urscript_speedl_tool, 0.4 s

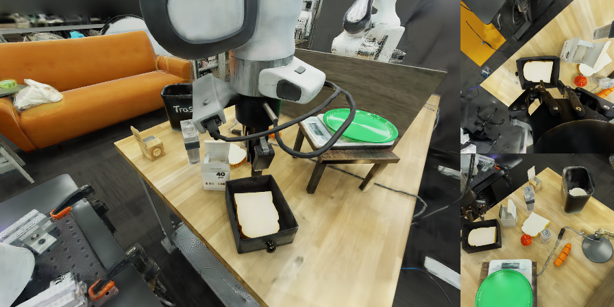R 51 271 296, 4 100 4, -14 -4 99, 40. Camera 445, 0 63 77, 100 -1 0

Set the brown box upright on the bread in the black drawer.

speedl(in_tool([0.097, 0.099, -0.024, 0.00, 0.10, -0.23]), a=5)
rq_move(140)
